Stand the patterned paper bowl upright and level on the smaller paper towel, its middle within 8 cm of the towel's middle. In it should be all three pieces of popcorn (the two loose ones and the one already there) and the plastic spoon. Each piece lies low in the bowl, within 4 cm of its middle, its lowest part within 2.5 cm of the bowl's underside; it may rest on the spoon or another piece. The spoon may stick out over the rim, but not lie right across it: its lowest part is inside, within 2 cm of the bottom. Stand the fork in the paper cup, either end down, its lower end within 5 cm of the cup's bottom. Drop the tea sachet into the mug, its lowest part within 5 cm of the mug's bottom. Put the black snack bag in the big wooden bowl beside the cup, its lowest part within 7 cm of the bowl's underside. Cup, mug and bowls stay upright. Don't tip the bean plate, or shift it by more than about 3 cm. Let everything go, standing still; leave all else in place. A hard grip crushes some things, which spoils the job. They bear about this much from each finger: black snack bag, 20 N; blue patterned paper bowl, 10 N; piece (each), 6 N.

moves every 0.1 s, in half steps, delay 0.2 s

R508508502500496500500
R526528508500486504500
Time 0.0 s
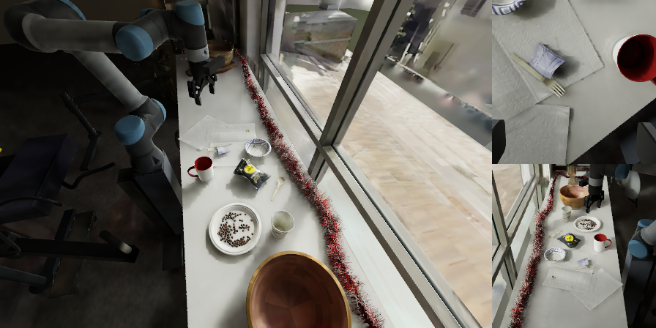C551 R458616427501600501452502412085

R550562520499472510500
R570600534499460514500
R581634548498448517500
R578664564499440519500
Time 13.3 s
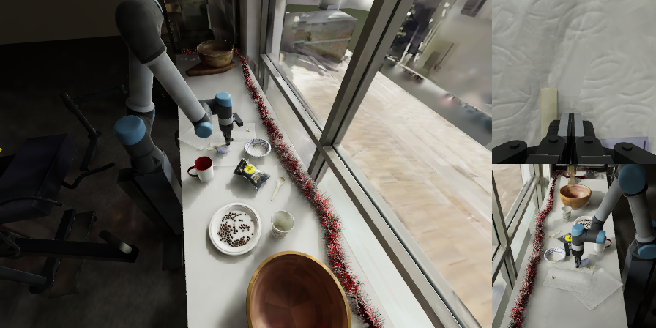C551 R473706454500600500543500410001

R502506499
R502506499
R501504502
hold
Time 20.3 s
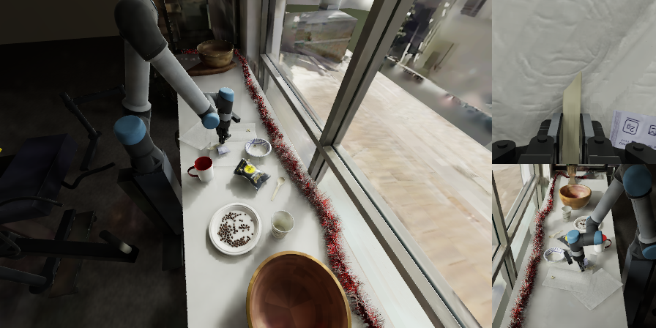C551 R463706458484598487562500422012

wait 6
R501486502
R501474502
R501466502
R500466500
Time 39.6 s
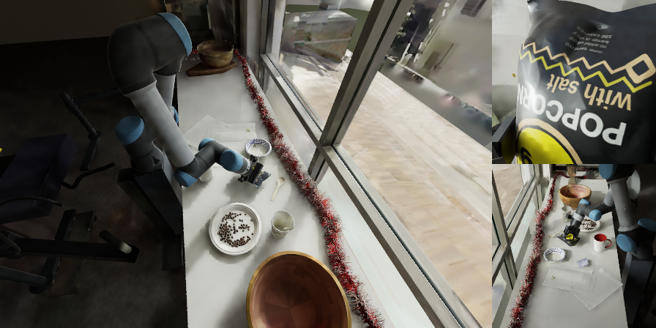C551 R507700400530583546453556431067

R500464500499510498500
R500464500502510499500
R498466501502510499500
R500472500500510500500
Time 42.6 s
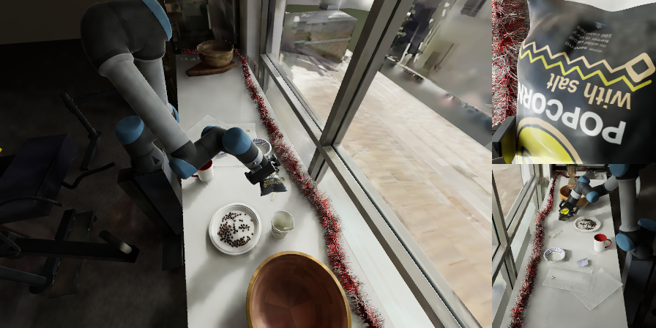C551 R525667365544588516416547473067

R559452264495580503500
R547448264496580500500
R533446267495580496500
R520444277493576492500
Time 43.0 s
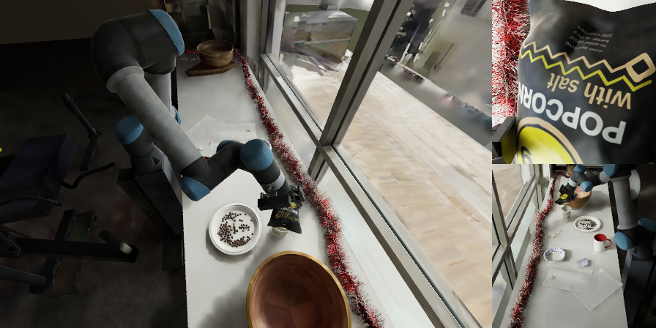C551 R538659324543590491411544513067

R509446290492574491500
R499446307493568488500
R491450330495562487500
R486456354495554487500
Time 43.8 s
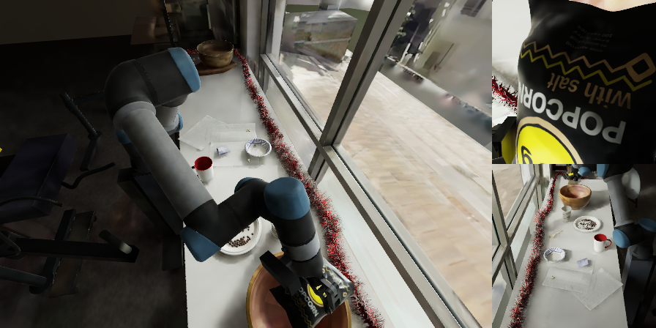C551 R540641260531583454452556568067

R497500490
R497502495
R498502497
R498502497
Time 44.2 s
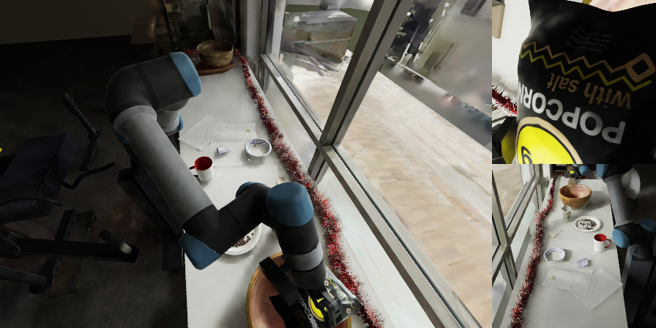C551 R539639255529582451457557570067

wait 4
R504534495
R509618488
R513720486
R504784495
R493774511
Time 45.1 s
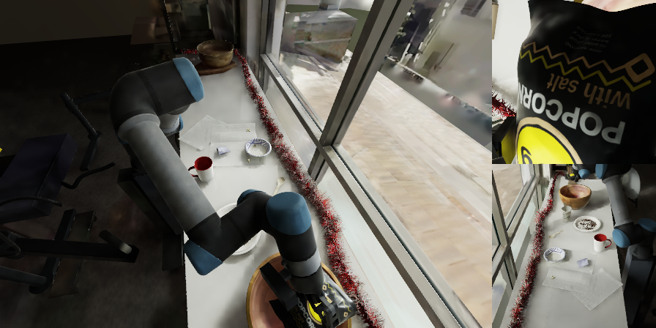C551 R540651253529582451458557570067

R487698517
R489596513
R497528506
R498502504
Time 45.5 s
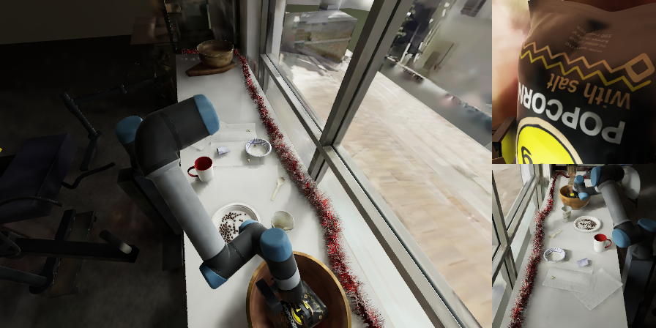C551 R539694254529582451458557570067

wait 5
R501508502
R501518502
R501518502500500500518
R501510502500500500518
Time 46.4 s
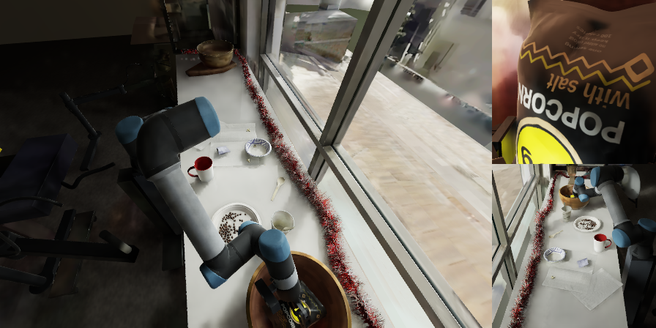C551 R538696255529582451458557570067

R503504501500500500517
R503504501500500500506
R501504502
R501504502
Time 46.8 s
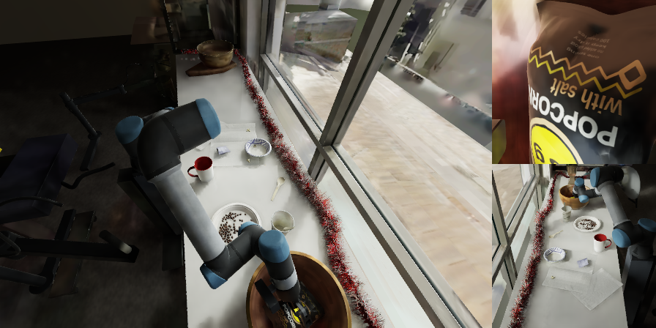C551 R538697255529582451458557570085

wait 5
R496490505
R493480511
R491472517
R491470517
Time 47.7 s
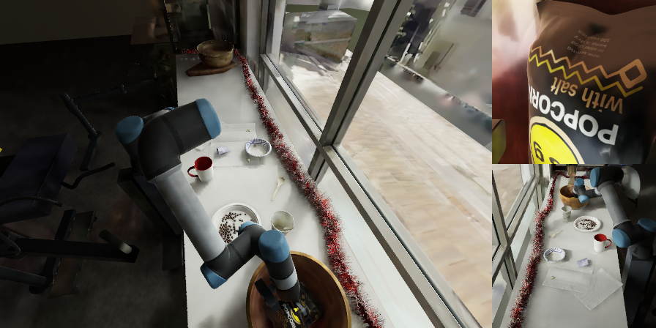C551 R538697255529582451458557570085

R491468517
R488466516
R492468514
R493468508
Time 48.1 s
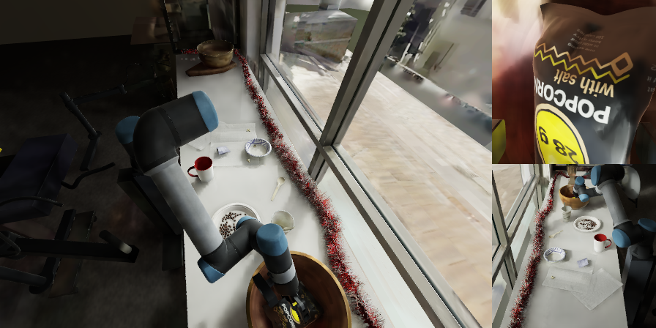C551 R536693258529582451457557570085

R498464504
R498462501
R498468501
R498470501
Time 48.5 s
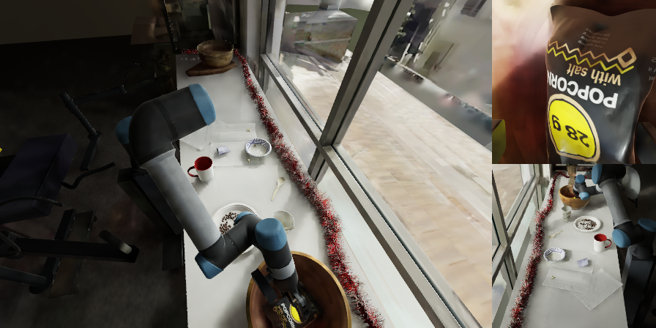C551 R536688259529582451458557570085

R498466501
R498462501
R498460501
R500460500
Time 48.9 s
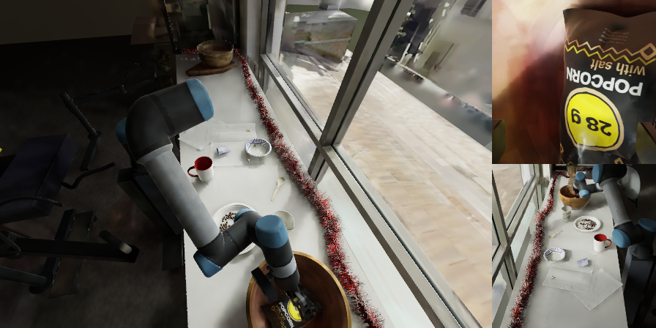C551 R536683260529582451458557570085

R500460500
R500462500
R500460500
R499458498
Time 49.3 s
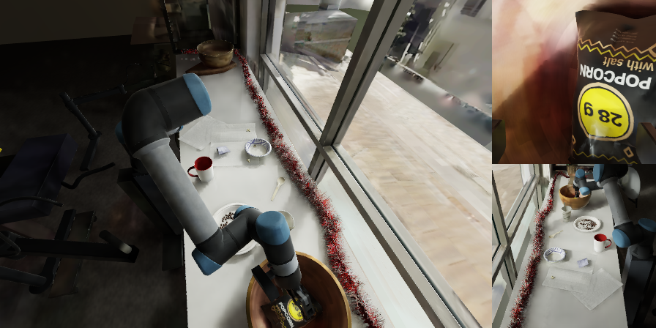C551 R536677260529582451457557570085

R501456497
R499458498
R501458497
R499456498
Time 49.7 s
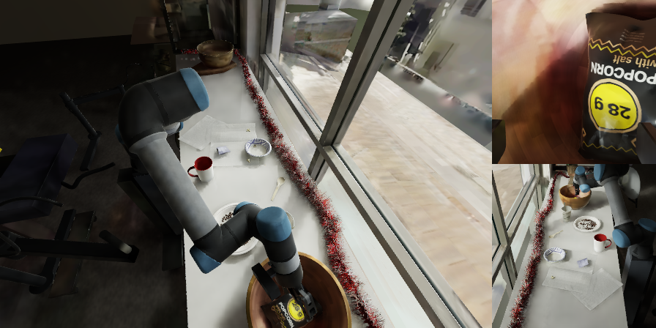C551 R535672260529582451457557570085

R499458498
R500458500498486504500
R502460499496474509500
R501466497496474509500
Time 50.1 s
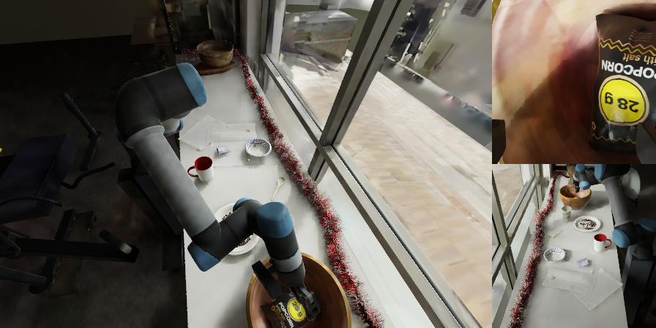C551 R536666260529582451457557570085

R498466497496476509500
R498464497496472509500
R498466497495476507500
R498466497495474507500
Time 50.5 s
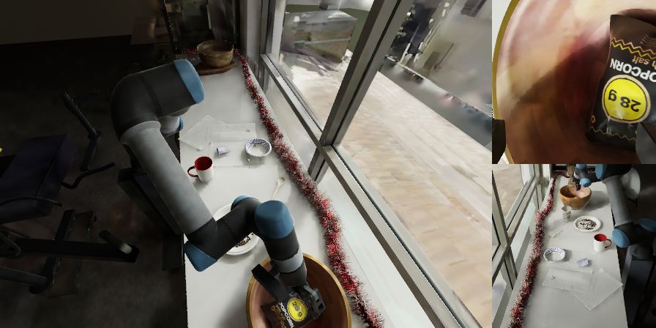C551 R536661260532583455443555561085

R496462498494474510500
R496466498496474509500
R498466497496476509500
R498464497494472510500
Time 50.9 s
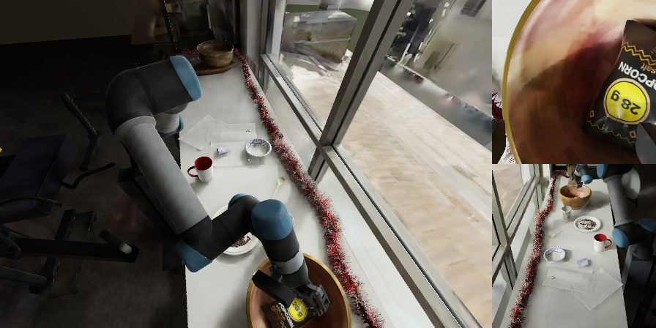C551 R536657260534584458430552549085

R498464497494476510500
R496466498494474510500
R498464497496472509500
R498466497495474507500
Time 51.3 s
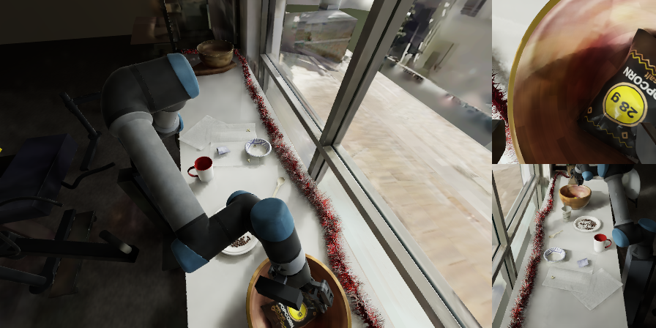C551 R536653260535585461420549536085

R498464497495476507500
R496464498494474510500
R496466498496476509500
R496478498498488504500
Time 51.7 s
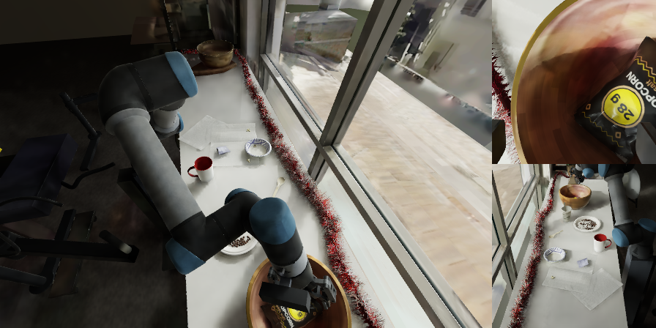C551 R536648260536587465413545521085

R496488498
R496490498
R496490498
R496492498
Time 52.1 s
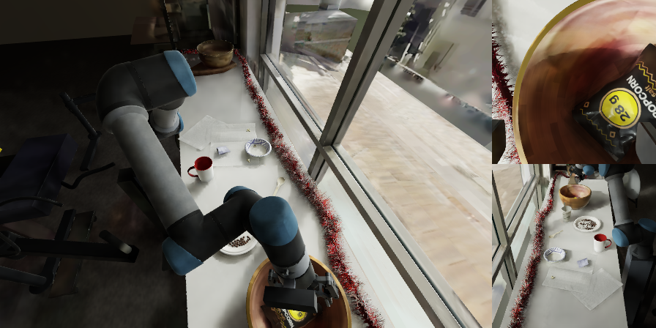C551 R536646260536587467410542513085

R497494499
hold
hold
hold
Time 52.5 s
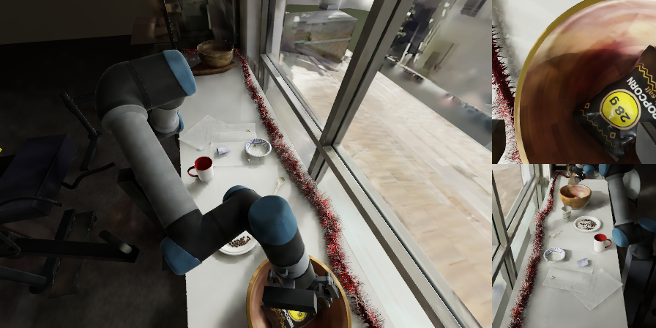C551 R536645260536587467410542513085

hold
R502504508501496502500
R509510532499490503500
R521520569497478506500
R528532610496468509500
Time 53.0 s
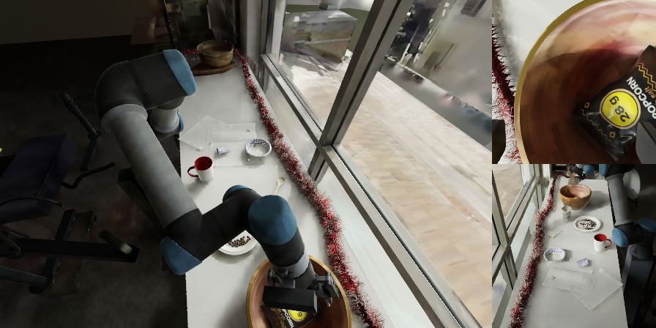C551 R536645261536587467410542512085

R533542647494456513500
R531550680492448514500
R526556711490438515500
R514560734490432515500
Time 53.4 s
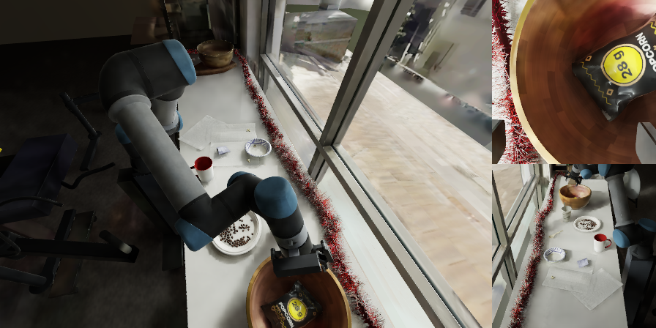C551 R540651281537589472407536492085

R496566756488424516500
R473568768488420516500
R449570778487416517500
R424570778487414514500
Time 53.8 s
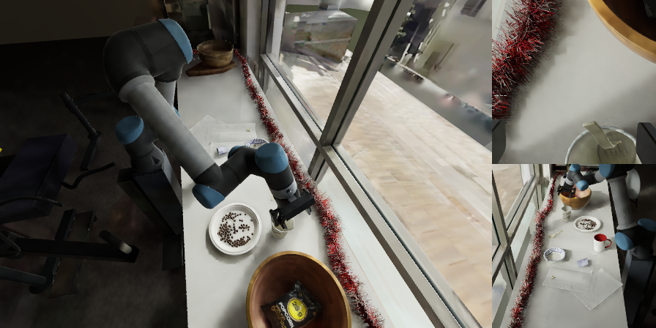C551 R541662323538591483417526450085

R400568773486412512500
R375566762485412511500
R357562745485414511500
R340558725487416510500
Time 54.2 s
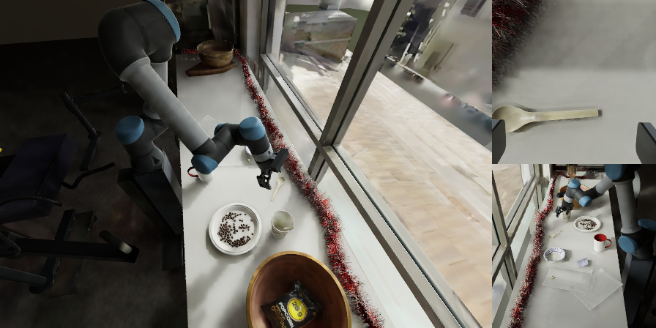C551 R526675373535593496453514413085

R331552700490420506500
R328546674491424505500
R330542650491430505500
R345534623491438505500
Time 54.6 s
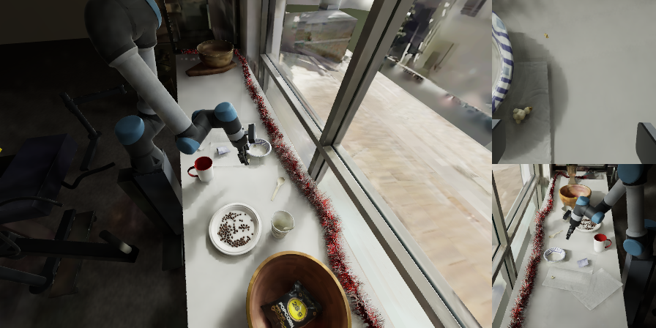C551 R497686413530595506503505400085

R360528598494446501500
R383522574496456500500
R410516551496468500500
R446510531498482501500
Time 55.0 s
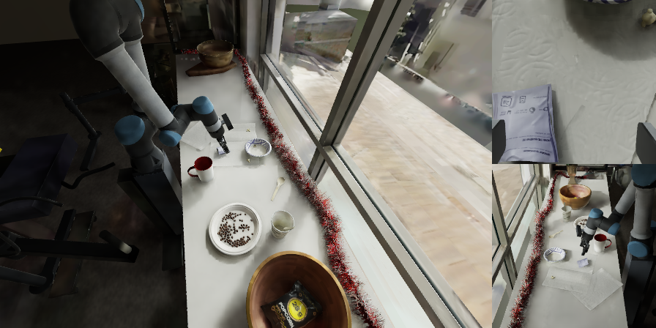C551 R469692434524596512540501408085

R477504513498492501500
R495500503
hold
hold
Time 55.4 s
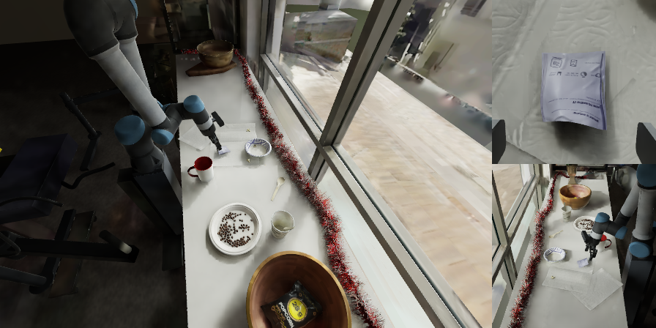C551 R460693440522597513550500413085

hold
hold
R504512500500498500487
R508524502500494500487
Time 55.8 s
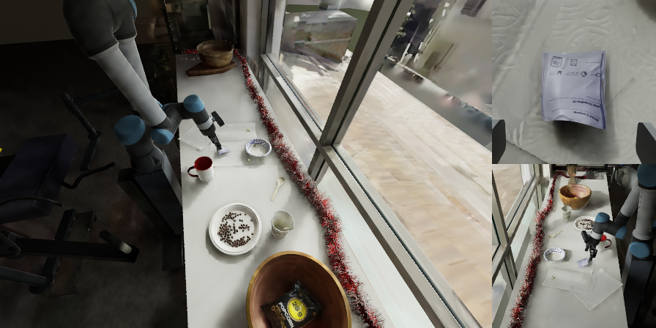C551 R460693440522597513550500413085

R512532500500494500488
R512528500500494500500
R510528501
R509528504
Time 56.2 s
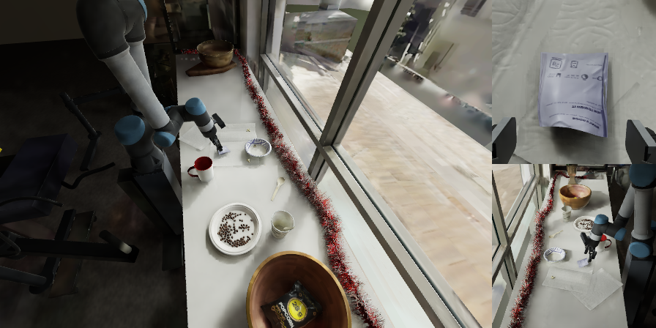C551 R461697440522597513553500415072

R510532506
R512532505
R509526504
R505516501
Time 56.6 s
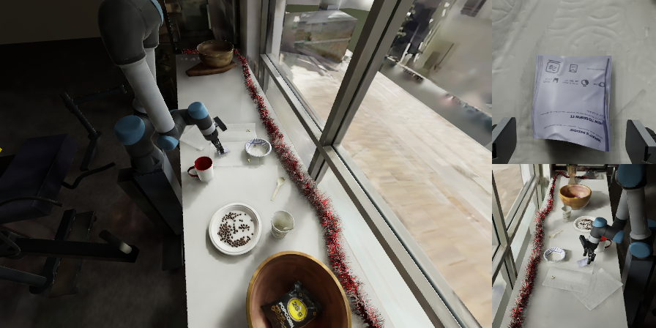C551 R462703440522597514554500416072

R505510501
R505510501
R505510501
R503506501
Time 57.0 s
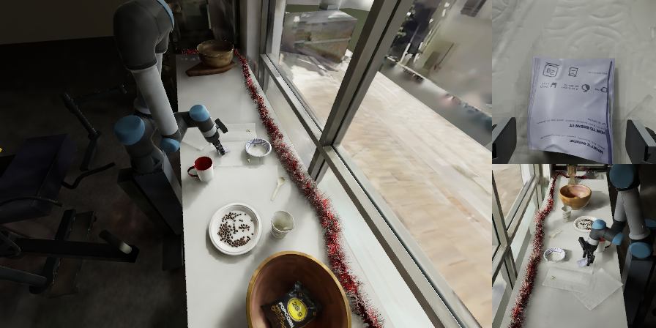C551 R463706441522597514554500416072

hold
R503500501500500500469
R503500501500500500469
R503500501500500500470
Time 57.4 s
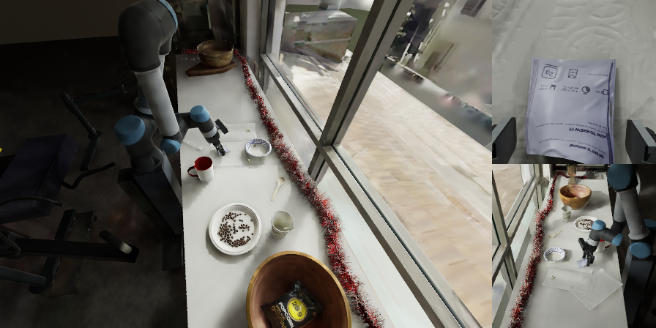C551 R463707441522597514554500416071

R500500500500500500485
R500500500500500500486
R500500500500500500486
R500500500500500500486
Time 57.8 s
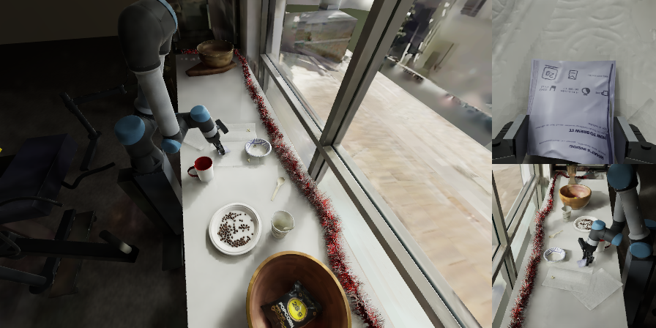C551 R463707441522597514554500416054

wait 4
R500488500
R500476500
R500466500
R500466500
R502466499
R502468499
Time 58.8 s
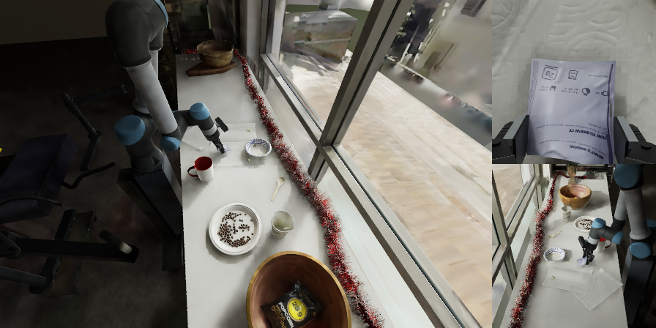C551 R463703441521597514554500416054

R502468499493498508490
R501468497485496518490
R503468498483496519490
R501468497481494520490
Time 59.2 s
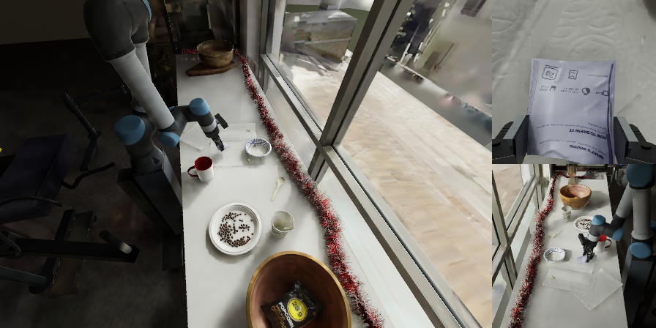C551 R463697441518598512554500416054

R500468500482494522490
R502468499482494522490
R500468500483496519490
R499468498481496520490
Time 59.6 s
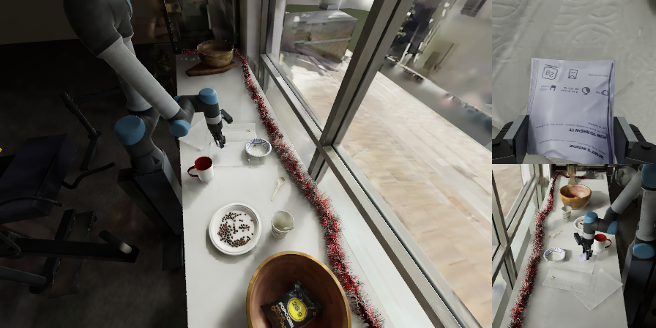C551 R463692441504600500557498418054

R500468500483496519490
R502468499482494522490
R499468498482494522490
R501470497482494522490
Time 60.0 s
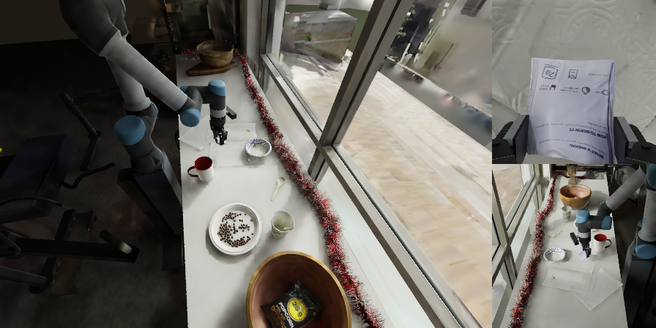C551 R462687440491599489560497420054

R499470498482496522490
R500470500482496522490
R500470500482496522490
R500470500482494522490
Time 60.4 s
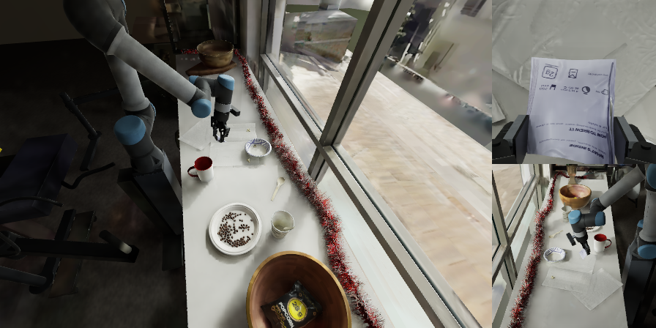C551 R462681440478595478563497422054

R500468500481494523490
R500470500484494521490
R499470498484496521490
R499470498482496522490
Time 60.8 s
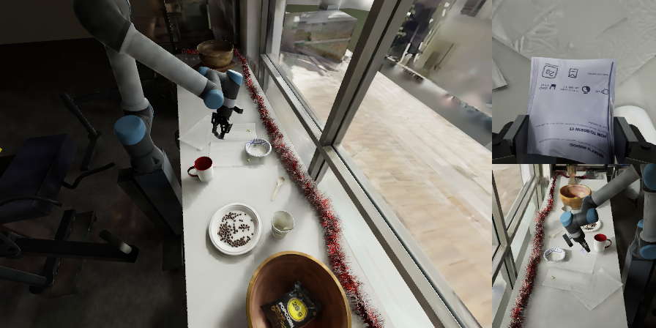C551 R462675440466588466566497425054

R500470500481496520490
R500484500489496513490
R500494500
hold
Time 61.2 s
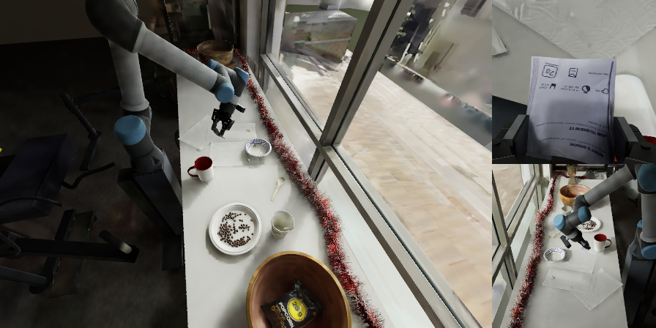C551 R462670439456579456568498427054

hold
hold
R500498479498506501490
R492496426493520508490
R475494360488540516490
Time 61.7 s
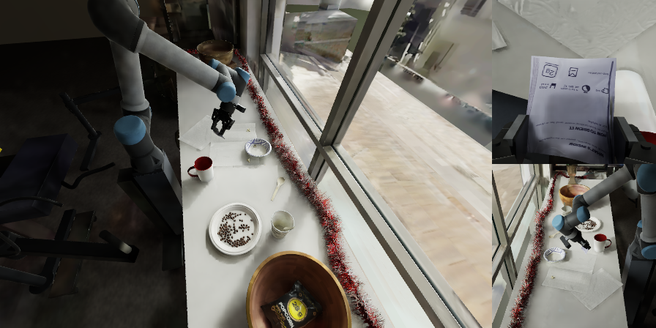C551 R462670439455578456569498427054

R452490318486554524490
R432486316488558528490
R426486346492550526490
R441488400494534517490
